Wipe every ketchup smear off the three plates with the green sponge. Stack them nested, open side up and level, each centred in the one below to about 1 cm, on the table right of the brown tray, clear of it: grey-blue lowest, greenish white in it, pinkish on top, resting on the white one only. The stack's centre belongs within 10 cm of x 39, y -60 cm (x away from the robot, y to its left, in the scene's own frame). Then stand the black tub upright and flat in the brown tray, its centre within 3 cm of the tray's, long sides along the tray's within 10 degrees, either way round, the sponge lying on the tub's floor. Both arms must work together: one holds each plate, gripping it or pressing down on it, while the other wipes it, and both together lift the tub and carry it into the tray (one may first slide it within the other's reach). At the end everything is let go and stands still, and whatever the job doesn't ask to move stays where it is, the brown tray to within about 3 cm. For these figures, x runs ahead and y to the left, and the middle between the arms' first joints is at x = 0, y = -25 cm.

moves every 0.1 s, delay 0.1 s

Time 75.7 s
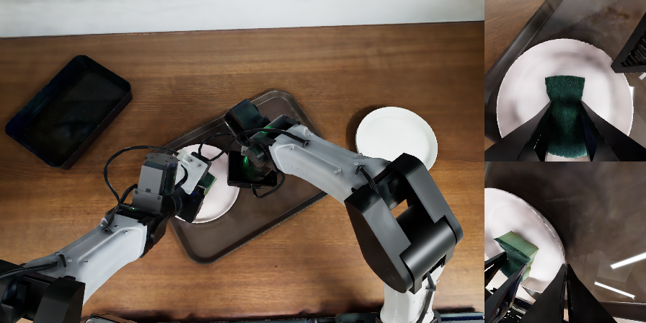C569 R496694309471596498596529499003 L472694307530581550587498451038

R499498502 L485510516497499503500
R499498502 L485511513497499504500
R499498502 L490511499497499505500
R499498502 L496511487496498505500
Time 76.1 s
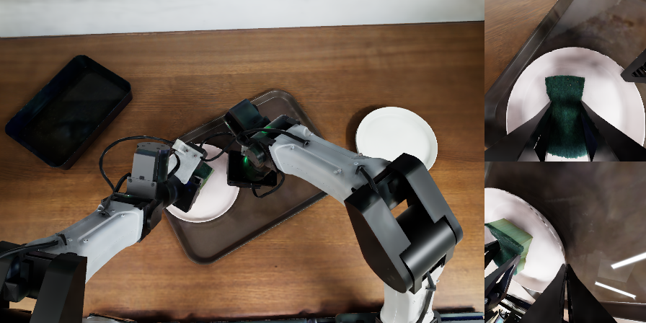C569 R496694309471596498596529499003 L471694312532580550586497450038

R499498502 L500511478496498505500
R499498502 L503511471496497505500
R500498502 L500511478495497503500
R500498502 L496511488494498502500
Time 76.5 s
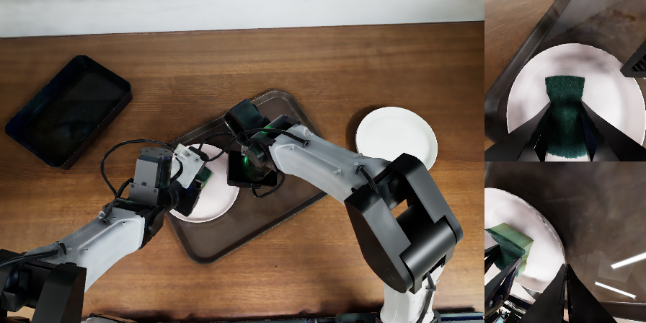C569 R496694309471596498596529499003 L471694310529581552587501450038

R500498502 L492511500494498501500
R500498502 L490510508495499501500
R500498502 L488510513495499501500
R500498502 L488510513496499502500
